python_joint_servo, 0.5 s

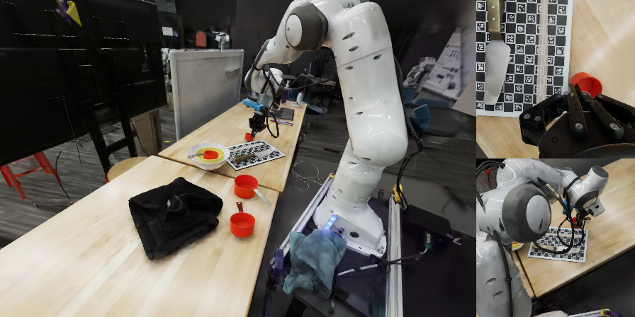R joints 6 30 -40 -115 44 125 48, 516 -254 41, 8 29 -95, 94 -33 -2, 4. Camera 32 588 474, 48 -71 -52, -80 -60 8
arm.servo_j([0.105, 0.519, -0.703, -2.006, 0.768, 2.176, 0.831])
arm.gripper.move(0.004)

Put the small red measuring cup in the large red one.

arm.servo_j([0.158, 0.436, -0.750, -2.038, 0.688, 2.165, 0.889])
arm.gripper.move(0.000)
